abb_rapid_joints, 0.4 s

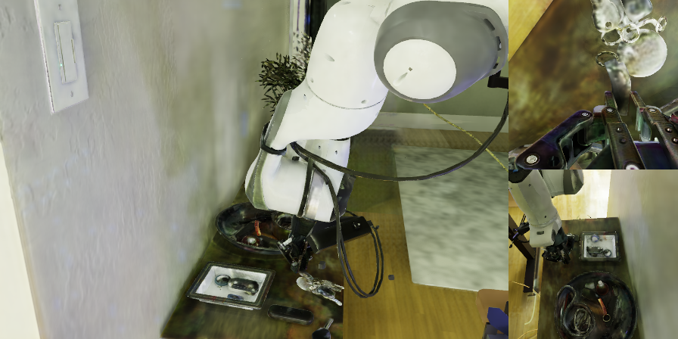R joints -2 57 -32 -109 76 162 -44, 470 -404 48, 15 -21 -97, 75 66 -2, 18. Camera 405 508 622, 17 -92 -36, -98 -18 0
MoveAbsJ [-2.1,57.0,-31.6,-109.4,76.5,162.2,-43.5], vmax, fine, tool0;
g_MoveTo 18.1;

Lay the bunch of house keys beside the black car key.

MoveAbsJ [-5.0,58.8,-29.3,-106.1,79.6,162.7,-47.7], vmax, fine, tool0;
g_MoveTo 0.3;
